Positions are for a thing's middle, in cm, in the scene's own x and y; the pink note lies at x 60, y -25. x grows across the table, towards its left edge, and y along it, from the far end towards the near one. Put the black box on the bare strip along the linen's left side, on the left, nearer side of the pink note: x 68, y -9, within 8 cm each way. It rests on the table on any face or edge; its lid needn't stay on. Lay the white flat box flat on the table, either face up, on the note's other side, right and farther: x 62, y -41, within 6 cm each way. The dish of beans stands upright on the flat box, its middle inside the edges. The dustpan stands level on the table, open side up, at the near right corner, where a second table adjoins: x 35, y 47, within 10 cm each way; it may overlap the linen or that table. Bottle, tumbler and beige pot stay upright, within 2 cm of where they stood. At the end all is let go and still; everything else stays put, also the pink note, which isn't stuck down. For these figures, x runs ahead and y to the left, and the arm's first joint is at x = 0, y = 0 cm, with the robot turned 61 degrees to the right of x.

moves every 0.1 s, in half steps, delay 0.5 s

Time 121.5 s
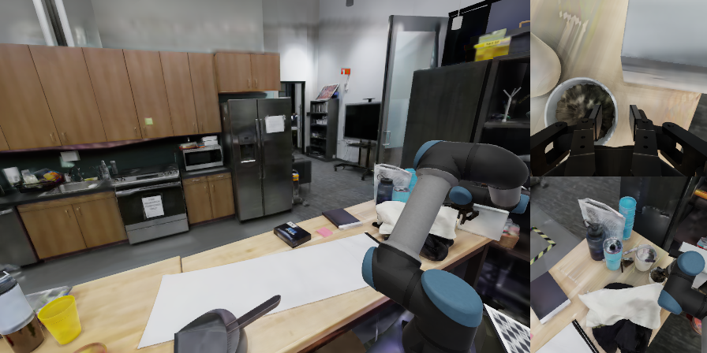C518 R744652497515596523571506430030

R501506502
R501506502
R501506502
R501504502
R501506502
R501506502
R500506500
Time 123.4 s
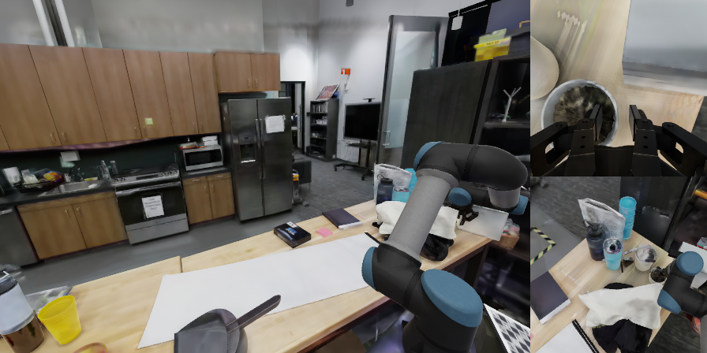C518 R745654498516596523571505429022

R499482494
R499462485
R503446479
R502438477
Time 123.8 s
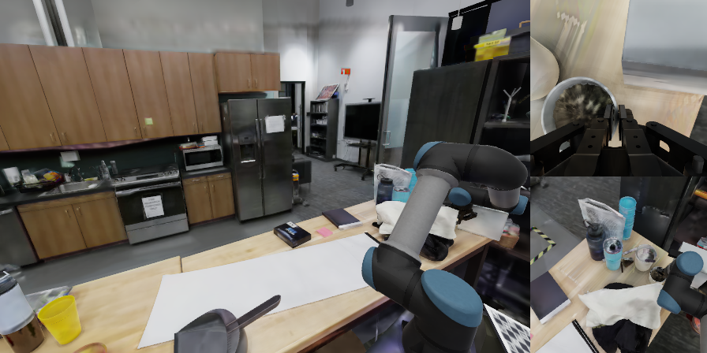C518 R745654497516596523570505429007

R503442479
R502456486
R502466490
R500480496
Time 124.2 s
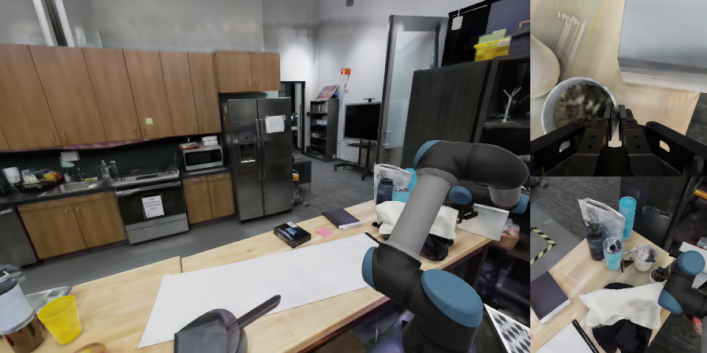C518 R744651496516596523570505429007

R501486497
R502490499
R502490499
R502490499
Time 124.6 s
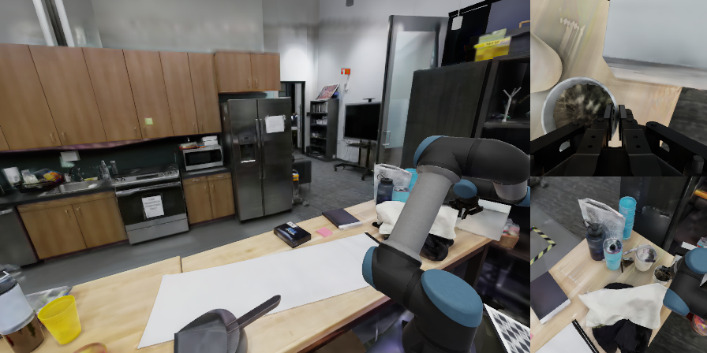C518 R745643493516596522570505429007

R502490499
R503492501
R501496502
hold
hold
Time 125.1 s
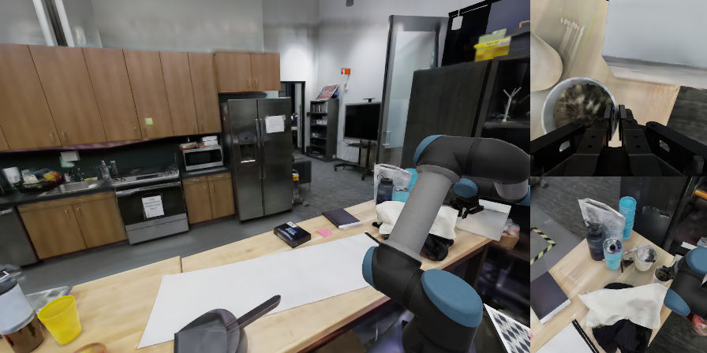C518 R745642492516596522570505429007

hold
R500490496
R500480491
R499454480
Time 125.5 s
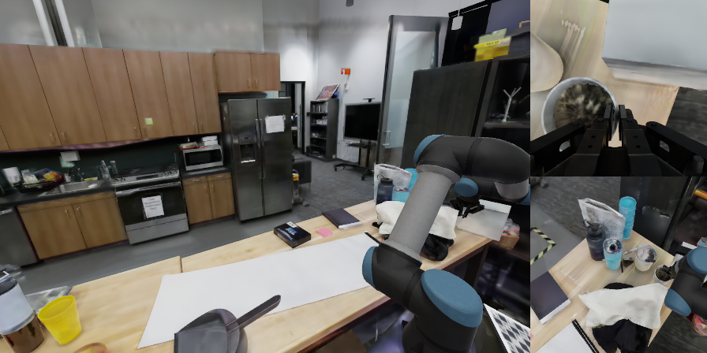C518 R745641492516596523570505429007

R501438473
R501408469
R501394471
R500384482
R499390494
R485402505500498500494
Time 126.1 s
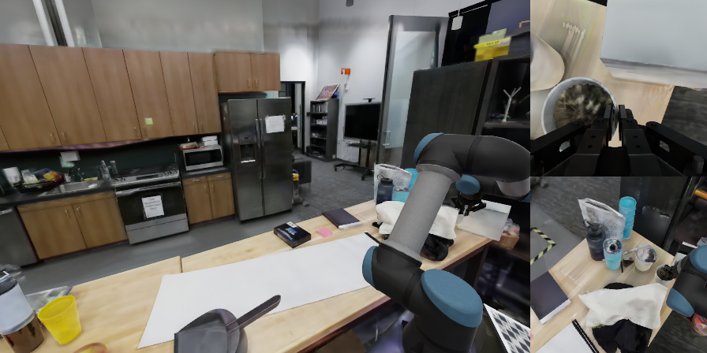C518 R745636490516596523570505429007

R469412510
R443440516500494500494
R426460522500492500494
R405486528500488500494
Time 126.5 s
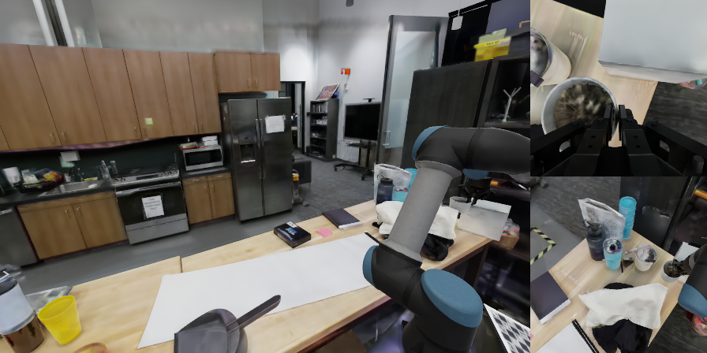C518 R745615486516596523570505429007

R391494532500488500494
R371502537500486500494
R360500540500486500494
R352504546500486500494
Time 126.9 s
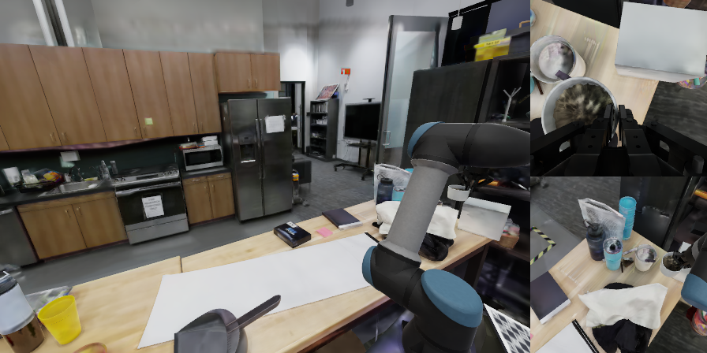C518 R739603488515596523572506430007

R352508548500486500494
R354516552499486498494
R356520551497486499494
R358526555497486499494
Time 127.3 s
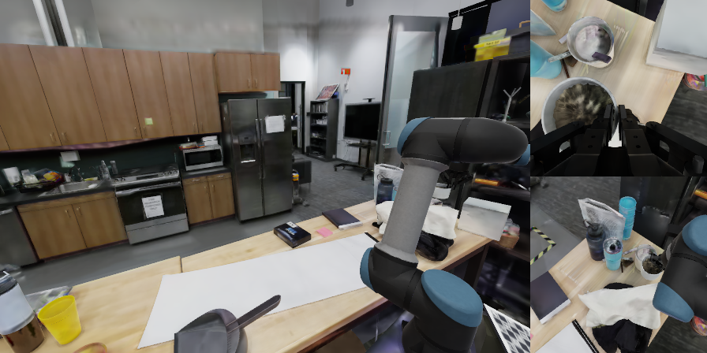C518 R719602493513596525577506437007

R361528557500486500494
R363536561500486500494
R364542563500488500494
R366550564498488501494
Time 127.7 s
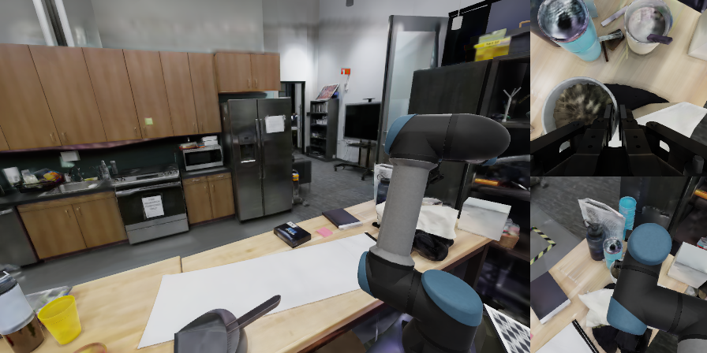C518 R692603502511596526583505444007

R367552566498488501494
R370554566498488501494
R369554569498490501494
R380552564500490500494
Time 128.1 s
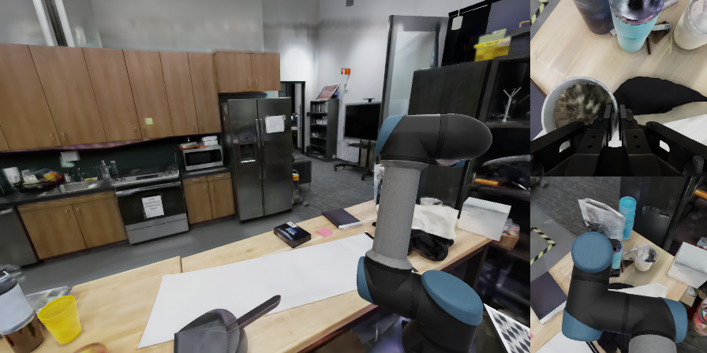C518 R667608513509596527587505451007

R388548558499490498494
R408548548499492498494
R419550543497494499494
R444566531
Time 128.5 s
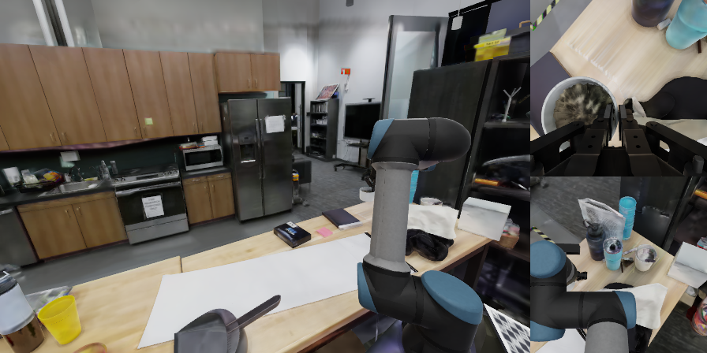C518 R643616525507596527591506458007

R458580522500496500494
R481592511
R491596504
R497586499
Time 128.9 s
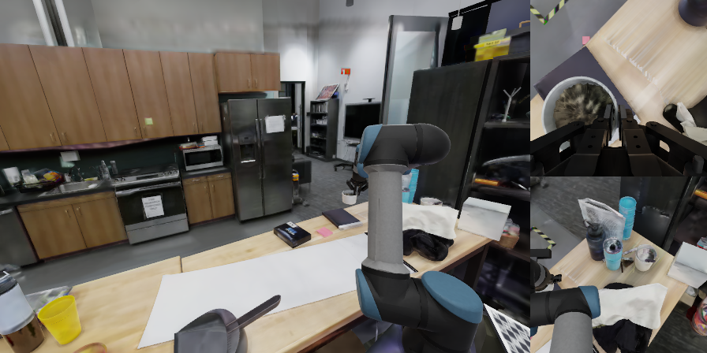C518 R624623534506596528593505463007

R499574498
R499550498
R499538498
R499522498
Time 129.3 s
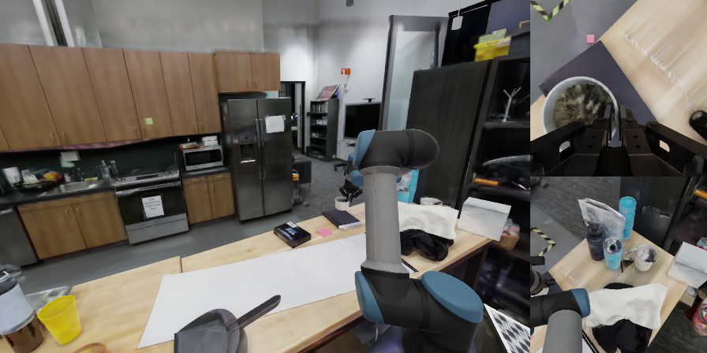C518 R617636538505596529594505465007

R499518498
R498512496
R498512496
R499508498
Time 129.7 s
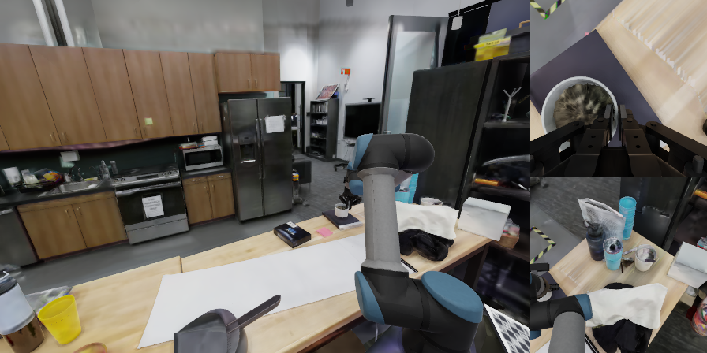C518 R617646538505596529594505465007

R500504500
hold
hold
hold
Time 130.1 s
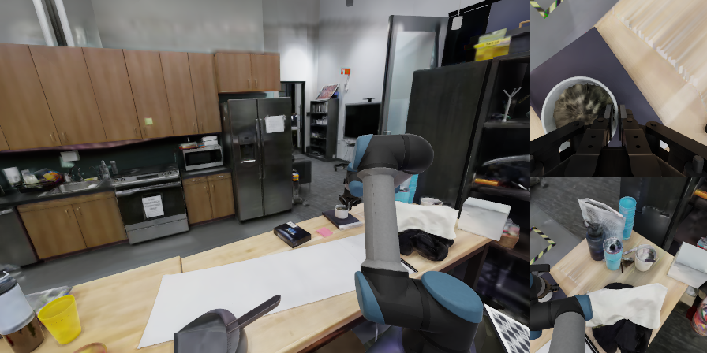C518 R617648538505596528594505465007

R500498500500500500522
R500498500500500500522
R499490498500500500522
R500482496500500500511
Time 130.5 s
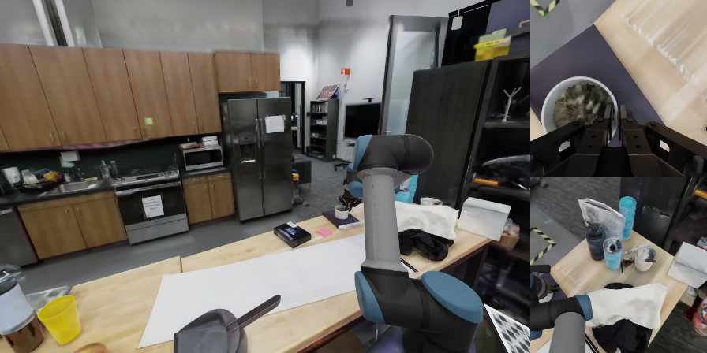C518 R617648538505596528594505465007

R499458489
R497440484
R497414475500500500532
R498404468500500500532
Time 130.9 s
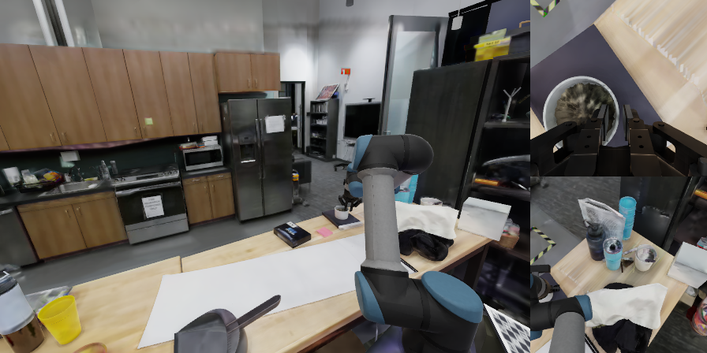C518 R617648538505596528594505465023

R499402465500500500532
R500410467500500500519
R501428473500500500506
R502440477
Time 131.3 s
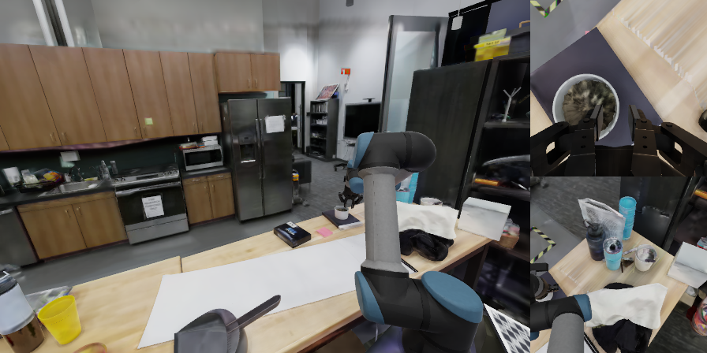C518 R616641536505596528594505465028

R502458486
R502470490
R502484495
R503490496
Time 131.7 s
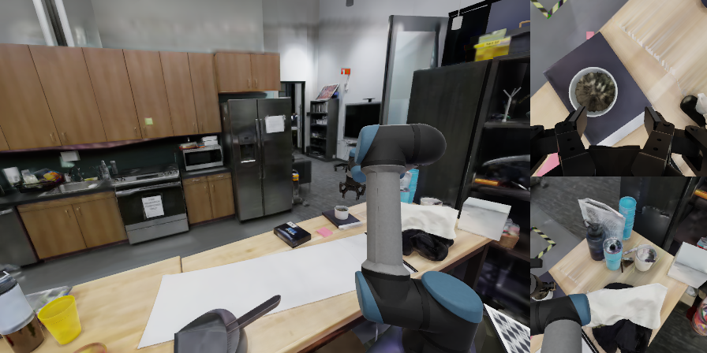C518 R616625531505596527594505465060

R502492499
R502494499
R502494499
hold
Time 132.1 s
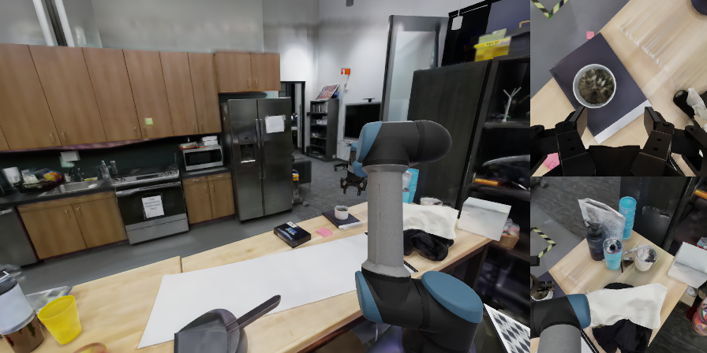C518 R616619528505596527594505465060

hold
hold
hold
hold
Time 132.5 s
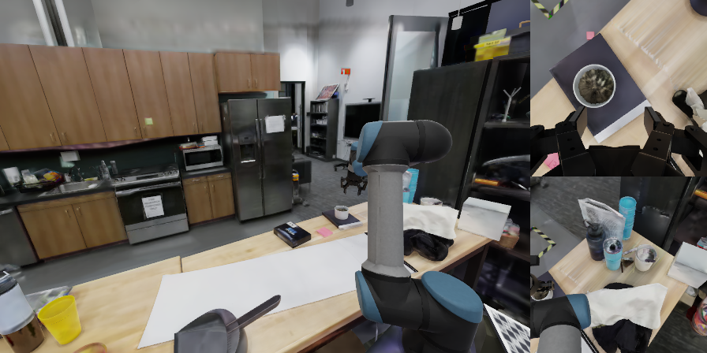C518 R616618528505596527594505465060

hold
hold
hold
hold
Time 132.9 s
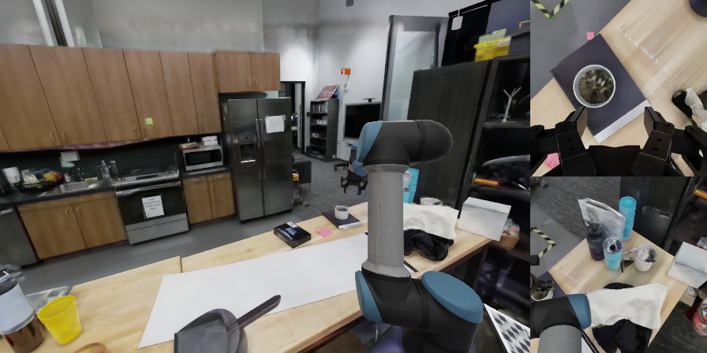C518 R616618528505596528594505465060

hold
hold
hold
hold
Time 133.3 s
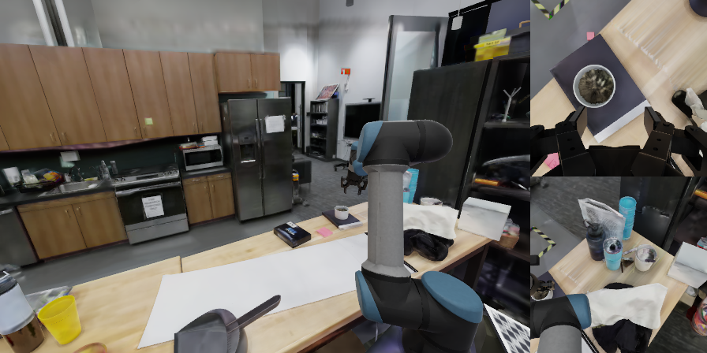C518 R616618528505596528594505465060

hold
hold
hold
hold
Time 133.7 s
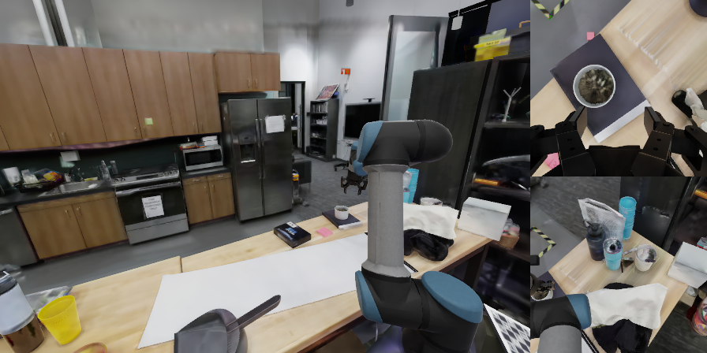C518 R616618528505596528594505465060

done
